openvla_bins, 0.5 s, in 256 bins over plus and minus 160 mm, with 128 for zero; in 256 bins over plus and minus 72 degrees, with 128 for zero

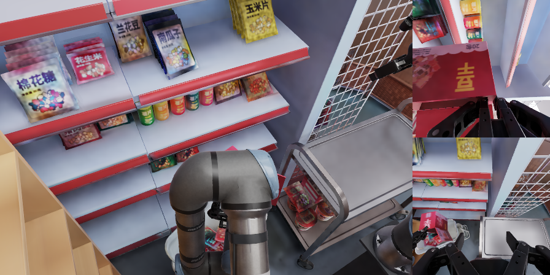R 498 -182 838, -24 18 96, 89 -35 29, 88. L 129 129 1029, 16 -75 64, 6 -64 -76, 13. Camera 1024, 1 -61 -79

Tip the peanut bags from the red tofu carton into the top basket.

128 128 128 128 128 128 255 97 94 150 104 140 70 0
